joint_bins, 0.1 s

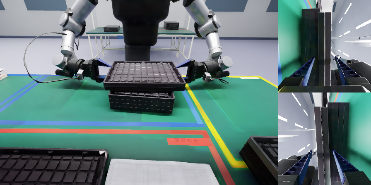R joints -4 -49 30 -69 -155 74 -133, 258 -162 109, 34 94 -4, -2 -4 -100, 73. L joints -1 48 -23 -62 152 81 133, 254 200 107, 35 -94 -4, 2 -3 100, 74. Camera 915 -4 406, -84 0 -54, -1 100 1

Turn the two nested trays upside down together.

127 131 129 131 128 130 127 183 126 125 128 132 128 131 129 182
